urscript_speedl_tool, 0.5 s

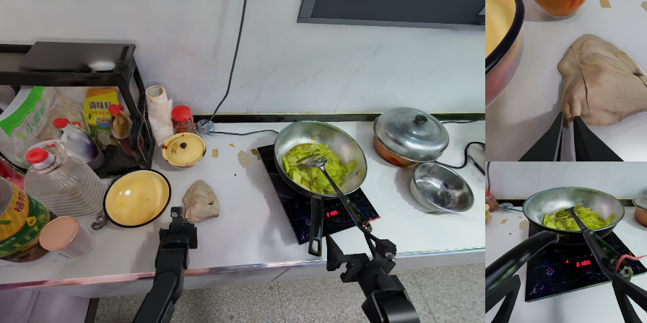R 304 546 160, -8 34 94, 100 0 9, 99. L -131 715 249, -3 60 80, 100 -1 5, 11. Camera 736, 6 82 56, 100 -8 0

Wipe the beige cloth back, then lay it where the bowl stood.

speedl(in_tool([0.000, 0.000, 0.000, 0.00, 0.00, 0.00]), a=5) # right
rq_move(3) # right
speedl(in_tool([0.001, 0.002, -0.003, 0.00, 0.01, 0.00]), a=5) # left
rq_move(199) # left
